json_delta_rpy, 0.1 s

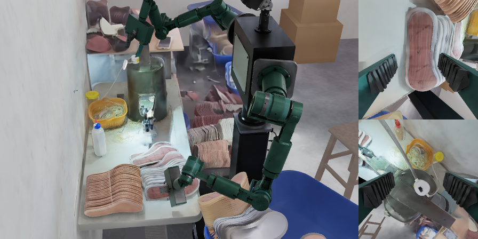R 483 -420 413, 33 1 -94, 60 -77 20, 80. L 365 253 67, 17 -62 -76, 13 -75 65, 65. Camera 461 1560 1330, -9 -82 -56, -99 11 0

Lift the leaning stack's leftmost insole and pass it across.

{"left": {"position": {"x": -0.5, "y": -0.4, "z": -0.5}}}
